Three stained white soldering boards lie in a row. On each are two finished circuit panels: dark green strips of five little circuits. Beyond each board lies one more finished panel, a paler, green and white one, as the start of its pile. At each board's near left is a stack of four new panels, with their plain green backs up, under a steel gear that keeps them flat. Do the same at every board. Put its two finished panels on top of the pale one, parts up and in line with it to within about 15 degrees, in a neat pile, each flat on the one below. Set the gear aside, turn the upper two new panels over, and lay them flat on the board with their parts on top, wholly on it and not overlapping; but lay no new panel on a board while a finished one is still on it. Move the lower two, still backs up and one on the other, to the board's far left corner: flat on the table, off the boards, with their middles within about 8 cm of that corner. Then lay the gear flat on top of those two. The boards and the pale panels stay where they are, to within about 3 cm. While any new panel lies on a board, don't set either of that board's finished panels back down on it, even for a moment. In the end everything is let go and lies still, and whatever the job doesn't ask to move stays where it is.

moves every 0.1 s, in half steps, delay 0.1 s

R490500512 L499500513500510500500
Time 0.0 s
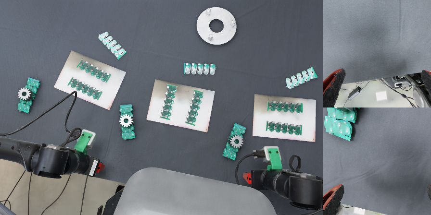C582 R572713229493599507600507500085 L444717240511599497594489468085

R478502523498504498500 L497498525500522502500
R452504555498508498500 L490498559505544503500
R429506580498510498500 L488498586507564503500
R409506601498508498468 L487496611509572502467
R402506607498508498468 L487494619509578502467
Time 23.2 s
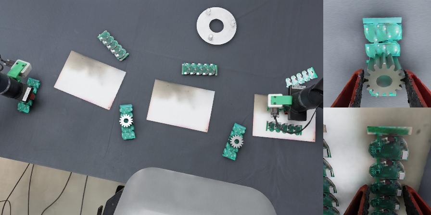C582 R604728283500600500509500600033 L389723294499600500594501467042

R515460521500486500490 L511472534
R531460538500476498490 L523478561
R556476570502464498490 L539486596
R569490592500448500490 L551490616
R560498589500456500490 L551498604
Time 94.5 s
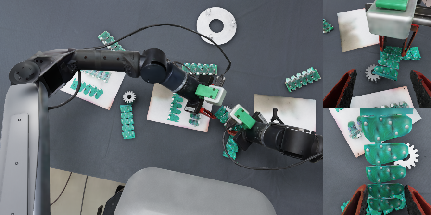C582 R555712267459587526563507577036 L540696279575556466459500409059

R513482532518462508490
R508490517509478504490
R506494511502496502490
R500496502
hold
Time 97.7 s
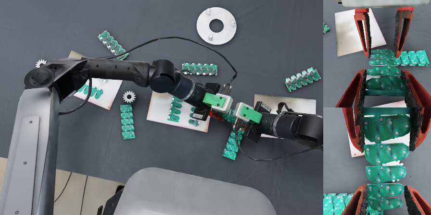C582 R556709272449582523542500591040 L546702276577555468460503408037

R500500502500500500517 L500500500479484508490
L500500500459470517490
R498502502 L500500500436454526490
R498504500 L500500500417442534490
R498504500 L500500502414438537490
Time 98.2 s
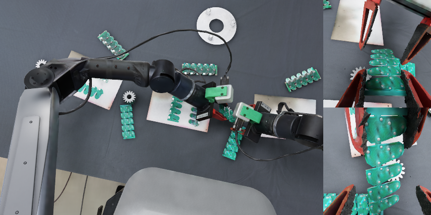C582 R556709272448582523542500591060 L546703276577555468489463408037

R498504500 L500500502414436537490
L500500502414438537490
L500500500416438536490
L502498502414436537490
L502498500416438536490
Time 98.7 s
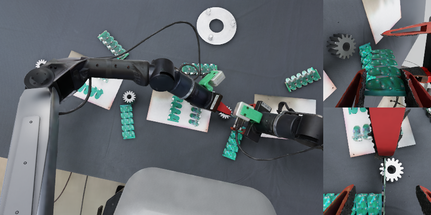C582 R556709272449582524542500591060 L546703276577556469552417479037

L500500500414438537490
L502498500413438535490
L500500500413438535490
L500502500414438537490
L500502500429448530490
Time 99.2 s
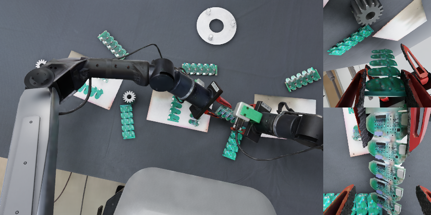C582 R557709272449583524542500591060 L546702276577556468557461572037

L500500500444460524490
L500500498470480513490
L500500500493494504490
hold
hold
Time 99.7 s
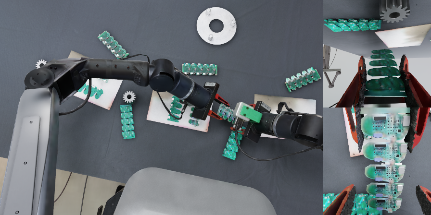C582 R556709272449583524542500591060 L547702276577556468540497592037

hold
hold
R498502500
R498504500
R498504500500498500465
R498502502500500500465
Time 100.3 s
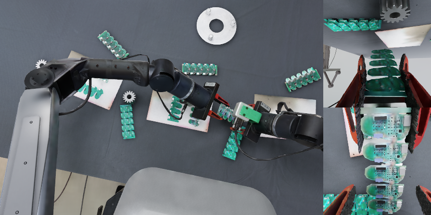C582 R556709272449583524542500591054 L547702276577556468540497592037

R498500500500500500478
R500500502502500500490
R500500502502500500490
R500500500502500500490
hold
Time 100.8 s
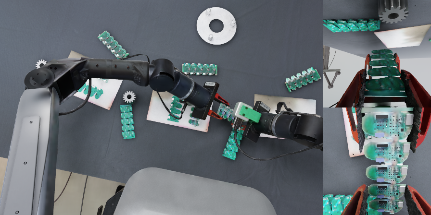C582 R556710272449583524542500591036 L547703277577556469540496592037

L500500500500500500524
L500500500500500500524
L500500500500500498516
hold
hold
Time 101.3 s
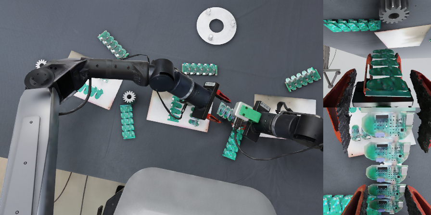C582 R556710273449582524542499591036 L546703276577556469540497592059

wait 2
L493492504
L483486508
R522508497497498497490 L461472519
R544518497496496491490 L443460529
R579522508493492479490 L451470529505500503500
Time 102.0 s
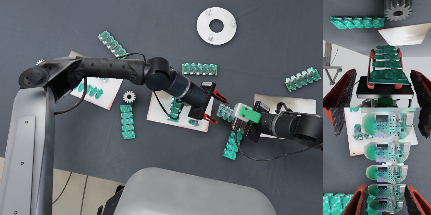C582 R557710272449583523540499592036 L543699276577554467540498591059

R605522514489488468490 L463488520507502505500
R626516526490486461490 L449508503517516513500
R635516531489484457490 L427520491525530519500
R637518530487484456490 L398530493536540527494
R633518527487482458490 L373540498544544534494
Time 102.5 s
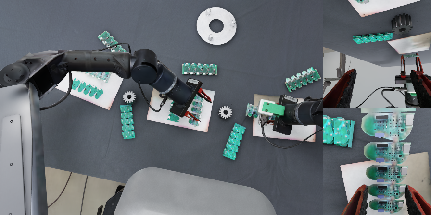C582 R587717275477597509526498597036 L528701277565567464555492583058

R601518523491486467490 L364540496546548533500
R580518520493490475490 L366540494546548533500
R543530511495494485490 L366542494546548535500
R518542506498498492490 L365542492544548536500
R500542500 L373542488542546532500
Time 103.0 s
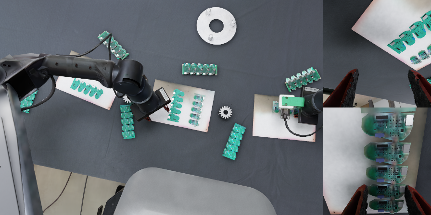C582 R609722280500600501516499599036 L495712275525594478588488546054

R496534501 L378542485537544531500
R497518503 L409536485525532523500
R498508500 L440532486517520515500
L470522492509508506500
L488516492
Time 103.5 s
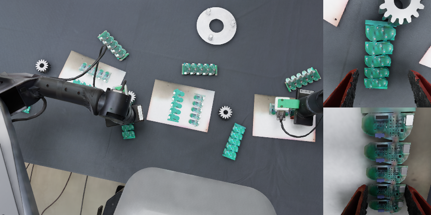C582 R609728279501600500516500599036 L472721273501600500599499516054

L496508501
L498504502
L499502504
L499500504
hold
L499500504
hold
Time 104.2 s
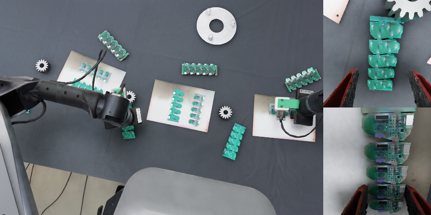C582 R609728280500600500515500599036 L471722272501600500599499516054

hold
hold
R500500500500500500514 L499508504500508502500
R500500500500500500514 L499514506500516502500
R498496500500500500509 L500528502500508500500
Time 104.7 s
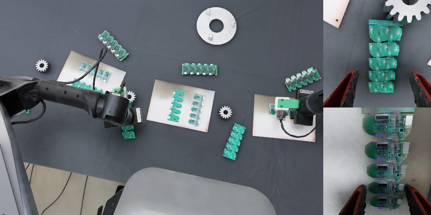C582 R609728280500600500515500599043 L471723273500600500599500511054

R498492500 L500538500
R495466497500504500500 L499532496
R493444495500510500500 L501522494
R470450484500530500506 L502510498
R455472469500550500506 L502504498
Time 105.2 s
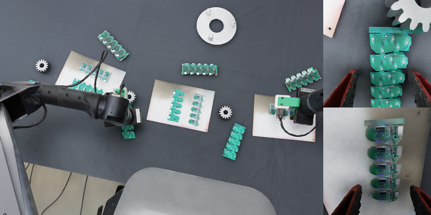C582 R606722279500600501523499597049 L470729273500600501600500510054

R429490454498564500500 L502502500498500500471
R417496448498578500500 L504502499498500500471
R410500443498578502500 L502500500500500500484
R406500444498576502500 L500500500500500500489
R408498444496578501500 L500500498498500500489
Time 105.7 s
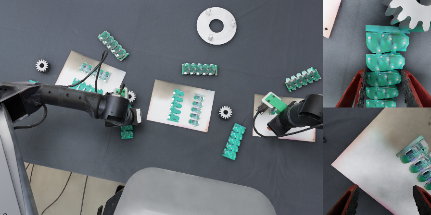C582 R588719268499600501581500558054 L471729273500600501600500510037

R406498444496578501500 L500500498500500500489
R404498445498576500500
R404498443498576500500
R413498449498566502500
R423498457500556502500
